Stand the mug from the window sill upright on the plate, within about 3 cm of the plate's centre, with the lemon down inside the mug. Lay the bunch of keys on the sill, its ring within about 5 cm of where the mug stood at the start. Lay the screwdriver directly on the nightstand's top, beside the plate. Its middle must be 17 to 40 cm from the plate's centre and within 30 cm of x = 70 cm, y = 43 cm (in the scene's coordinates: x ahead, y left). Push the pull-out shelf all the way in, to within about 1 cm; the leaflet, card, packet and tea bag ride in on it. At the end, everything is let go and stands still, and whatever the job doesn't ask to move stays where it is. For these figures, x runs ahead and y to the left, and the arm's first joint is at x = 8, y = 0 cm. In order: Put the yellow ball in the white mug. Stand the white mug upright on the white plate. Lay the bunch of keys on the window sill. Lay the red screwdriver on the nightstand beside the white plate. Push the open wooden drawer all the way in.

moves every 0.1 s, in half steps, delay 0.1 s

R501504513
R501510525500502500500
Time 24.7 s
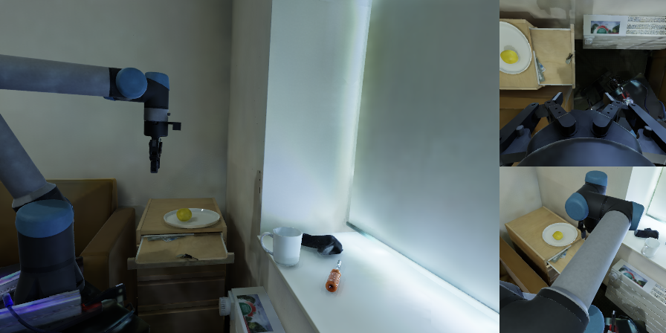C508 R425545505496600499521500402085

R500524564500510500500
R502538600500516500500
R503554641499526498500
R502564672501534497500
R502572692501542497500
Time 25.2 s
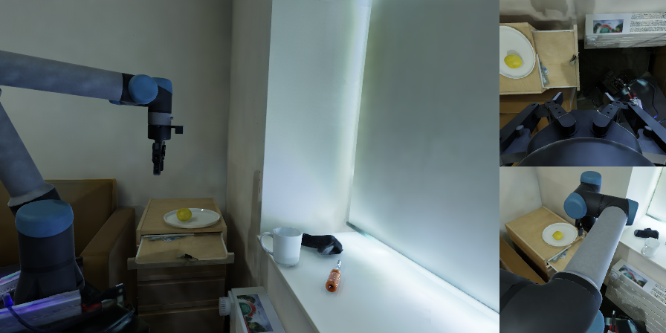C508 R426549515496600499515500401085

R500578705501548497500
R499580711501554497500
R498582713501560497500
R499584715501562497500
R499584715501566497500
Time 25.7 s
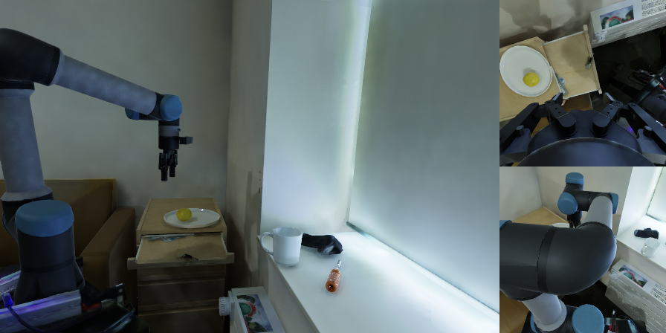C508 R426561548497600500487499401085

R499584715499566498500
R499584715499566498500
R500590712498564497500
R500596710498562497500
R498616694500558496500
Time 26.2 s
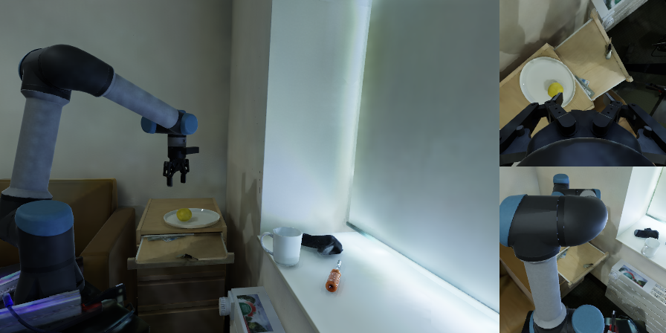C508 R427572576498600500457499410085

R499634680501554497500
R499648651501546497500
R499658623501538497500
R500636588499528498500
R498614561499520498500
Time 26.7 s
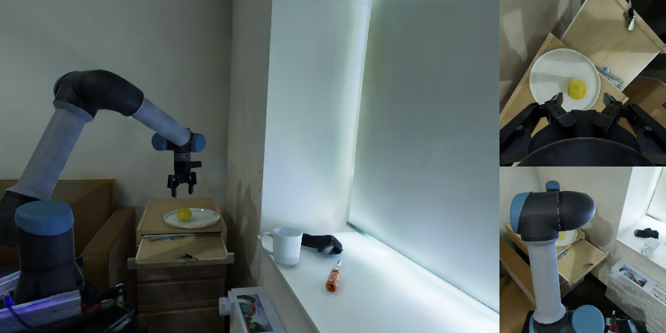C508 R427591601500600500435500424085

R498576536500512500500
R498548520500506500500
R499526510
R499514505
R498508504
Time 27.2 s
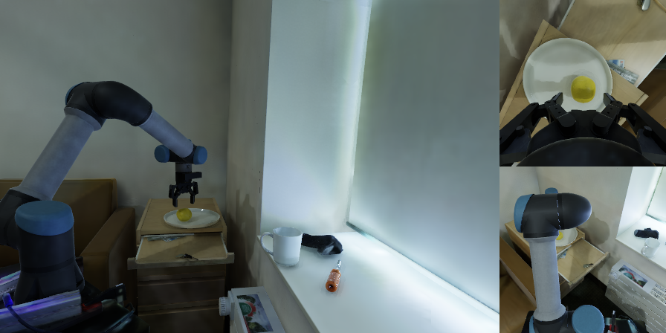C508 R427602607500600500430500429085

R498506504
R498504504
hold
hold
hold
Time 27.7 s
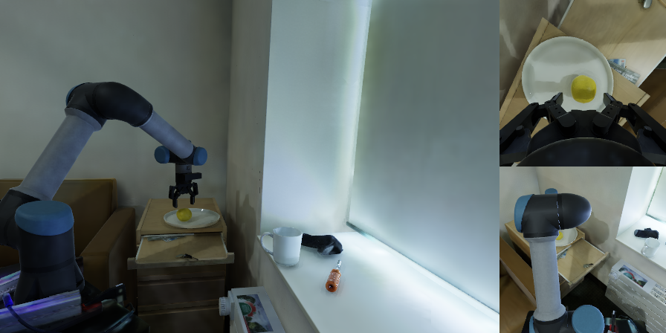C508 R427603607500600500430500429085

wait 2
R501506497
R501514497
R500532496
R500550496
R500552496
R500550496
R500536496
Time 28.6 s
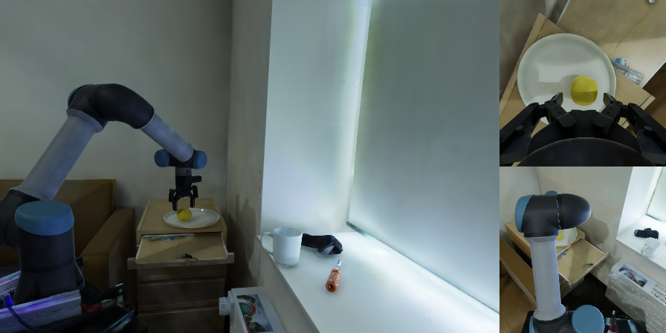C508 R427607608500600500430500429085

R500524496
R500514496
R500510496
R500506496
R501502497
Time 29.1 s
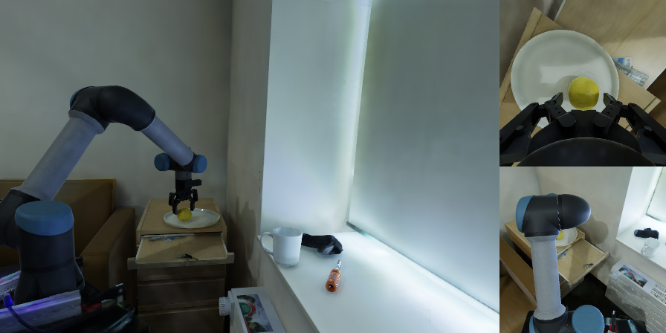C508 R427611607500600500430500429085

R499500498
hold
hold
hold
R500498500500500500460
R500498500500500500460
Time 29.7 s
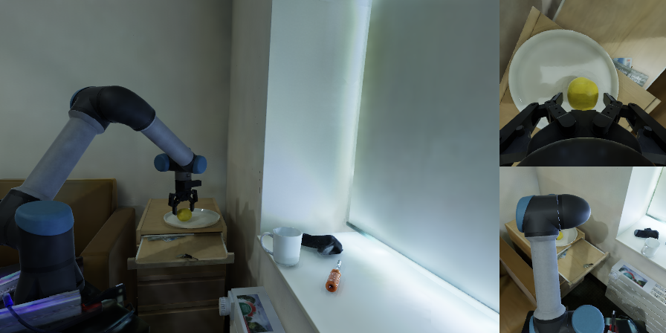C508 R426611607500600500430500429085

R500498500500500500460
hold
R500498500500500500460
R500498500500500500460
R500498500500500500460
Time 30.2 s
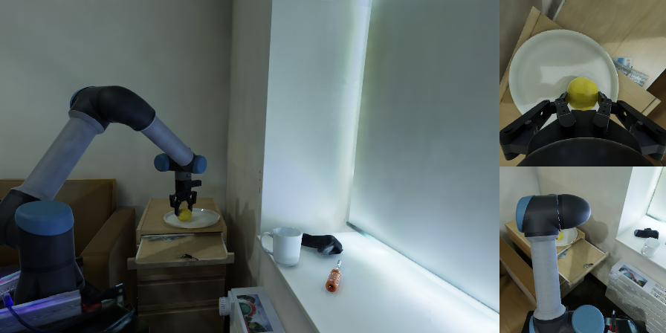C508 R426611607500600500430500429058

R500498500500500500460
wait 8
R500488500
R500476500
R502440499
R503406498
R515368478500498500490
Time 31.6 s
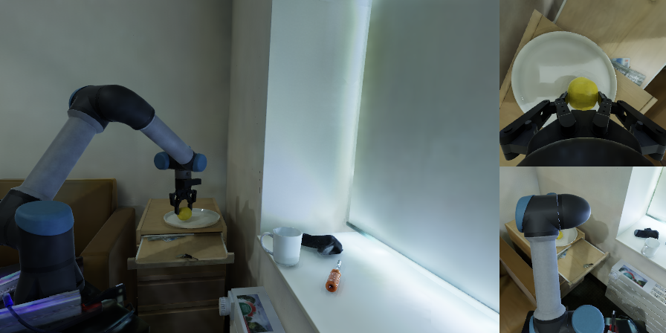C508 R426608607500600500430500429058

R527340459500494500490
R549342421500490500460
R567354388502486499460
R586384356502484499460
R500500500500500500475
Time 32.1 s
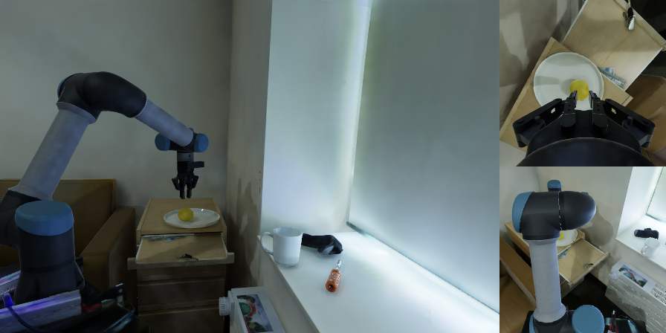C508 R432587599500600500433500426019

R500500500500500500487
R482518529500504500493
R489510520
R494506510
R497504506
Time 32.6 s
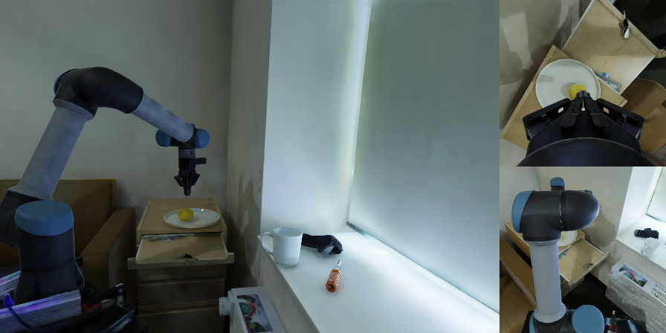C508 R433584596500600500433500426001

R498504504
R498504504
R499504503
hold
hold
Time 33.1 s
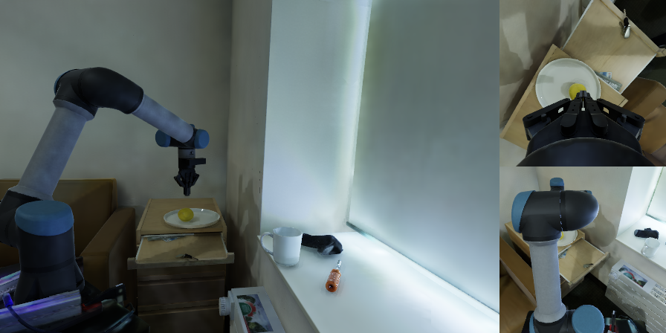C508 R433585597500600500433500426001

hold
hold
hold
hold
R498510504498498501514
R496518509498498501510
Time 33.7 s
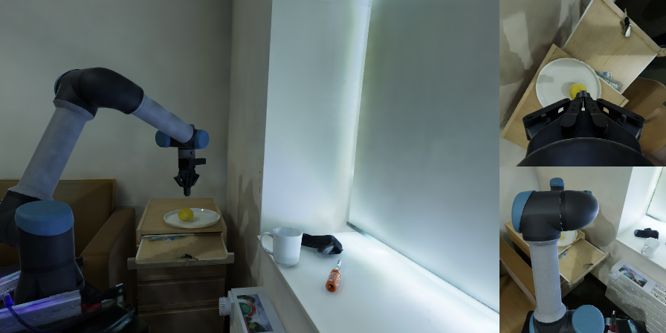C508 R433585597500600500433500426001

R493530516498498501526
R491538521500498500526
R490544527500496500529
R489548529500496500531
R488550532500496500534
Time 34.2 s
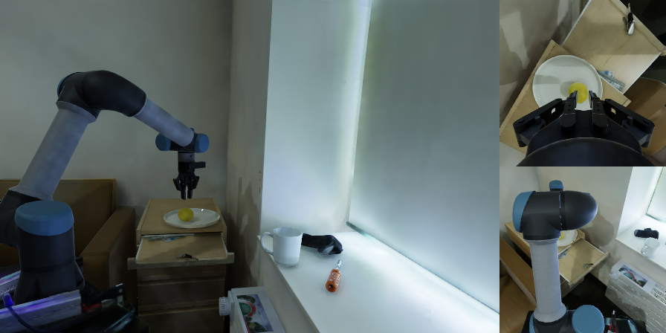C508 R432590599500600499434499425026

R488552532500496500531
R488552532500496500534
R488552532500496500532
R490548531502496499529
R491544528502496499526
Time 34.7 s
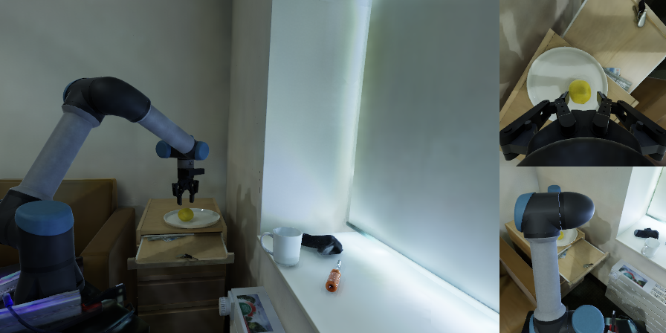C508 R430598603499600499435499424065

R494530522502498499513
R496518516500498500510
R497510511
R500504507
R500500504
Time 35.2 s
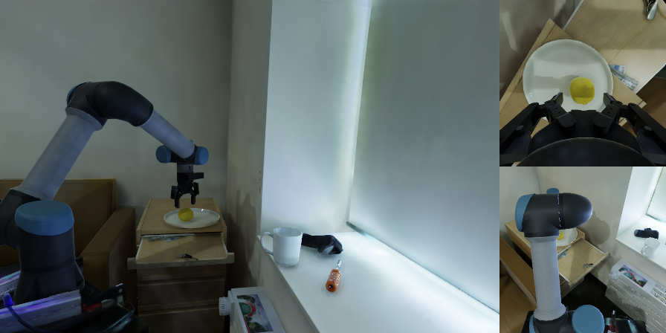C508 R429602606500600499436499423085

hold
hold
hold
hold
hold
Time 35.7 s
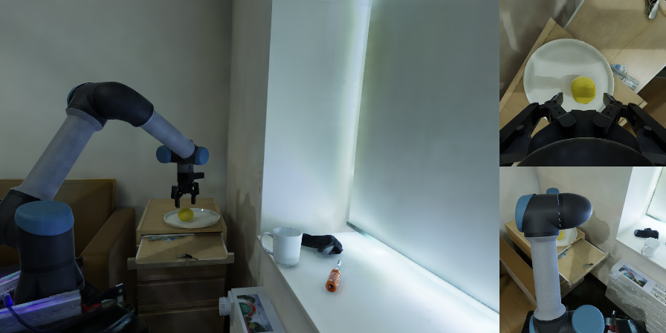C508 R429602607500600499437499423084

hold
R499508498500498500500
R497516499500494500500
R498534501502486499500
R497552502502478499500
R498554501502480499500
R498552501502484499500
R500538500502492499500
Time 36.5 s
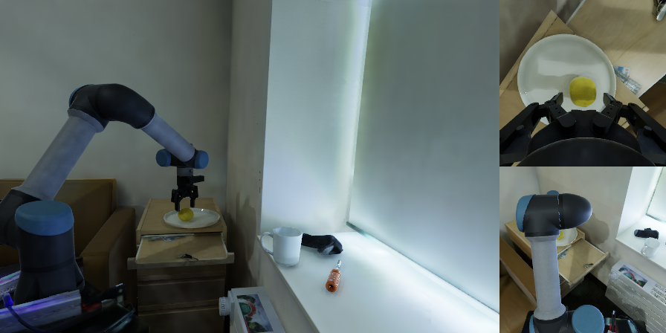C508 R428608607500600499443499418084

R501524502
R501514502
R501508502
R501504502
hold
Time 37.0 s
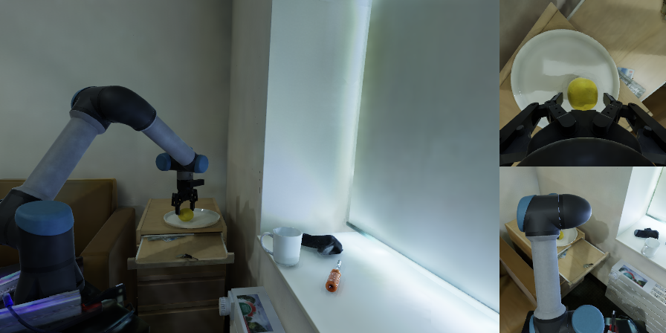C508 R428611607500600499444499417084

hold
hold
hold
R500500500500500500460
R500500500500500500460
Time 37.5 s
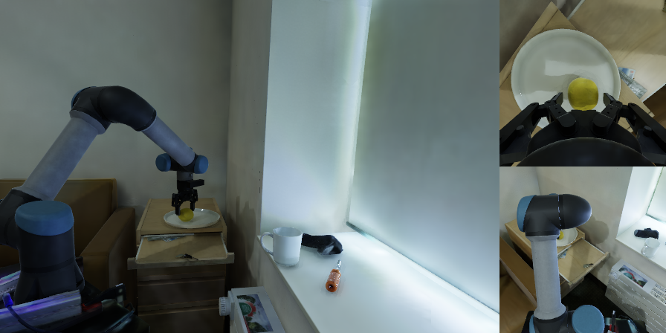C508 R428611607500600500444500417084

R500500500500500500460
hold
R500500500500500500460
R500500500500500500460
R500500500500500500460
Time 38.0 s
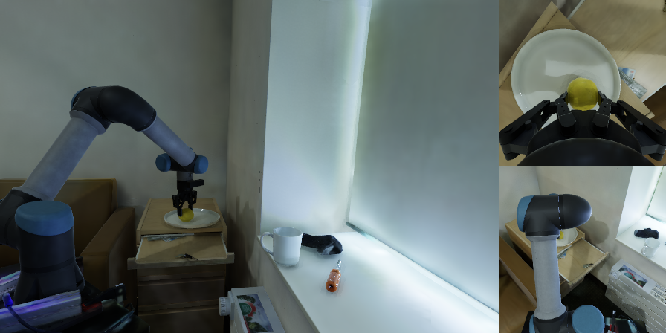C508 R428611607500600500444500417057

R500500500500500500460
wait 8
R500488500
R500476500
R501438497
R502404496
R512362477500496500490
R525334458
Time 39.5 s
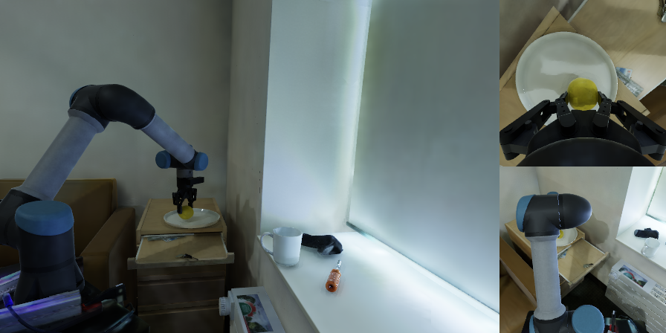C508 R428606606500600500444500417057

R546334419500492500490
R563344385500490500490
R581376352500488500490
R593404329500488500490
R600428313500486500490
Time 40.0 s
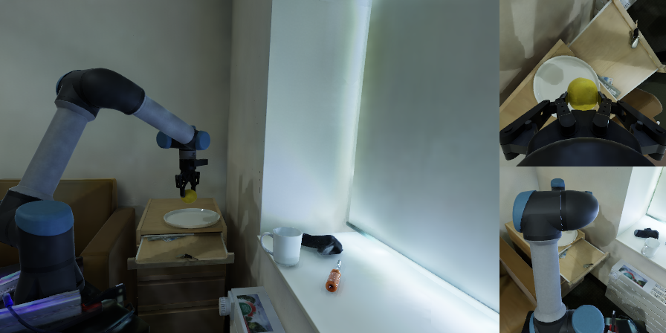C508 R437583592500600500449500414057

R603442305500486500490
R605450301500484500490
R607454300500484500490
R611456303500482500490
R614458305500482500490
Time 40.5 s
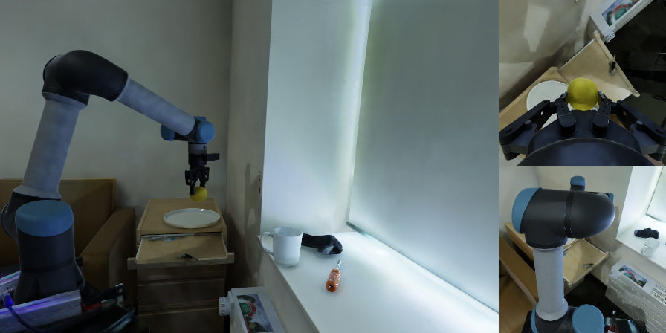C508 R451576566500600500455500411057

R620462307500482500490
R624464309500482500490
R631468314500482500490
R636472318500482500490
R643476323500482500490
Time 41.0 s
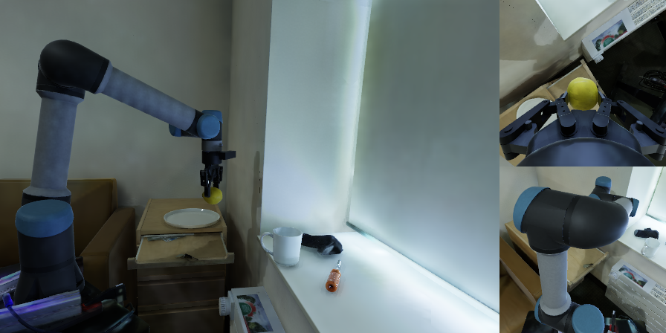C508 R469571539500600500464500407057

R650478327500484500490
R655482333500484500490
R660482337500486500490
R666486343500486500490
R671490349498488501490
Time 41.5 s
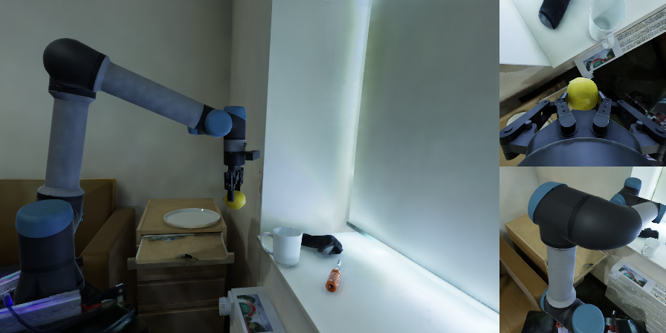C508 R494568511500600500473500404057

R662494364498490501490
R652496379498492501490
R621498405500494500490
R593498428
R560498452
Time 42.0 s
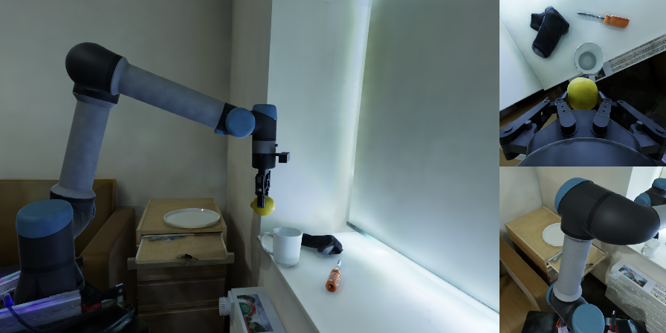C508 R517568494500600500477500403057

R536498470
R518498483
R508496491
R502496496
hold
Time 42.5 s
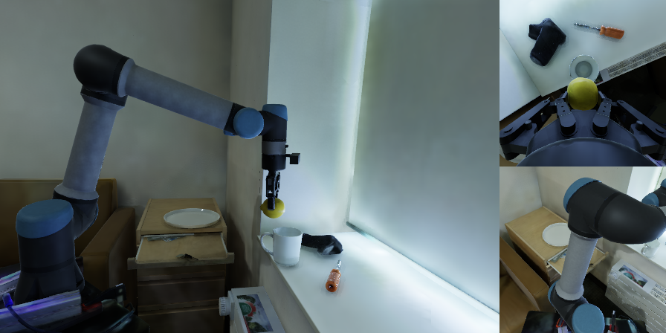C508 R521568490500600500478500402057

hold
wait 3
R509502499
R519504496
R546518488
R570530481
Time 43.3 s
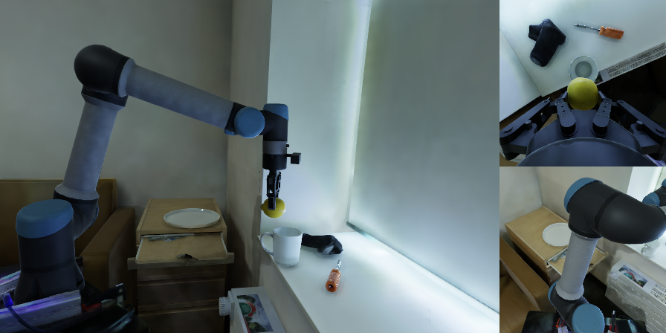C508 R522568490500600500478500403057

R573564479
R571592480
R554604485
R536608491
R522588494
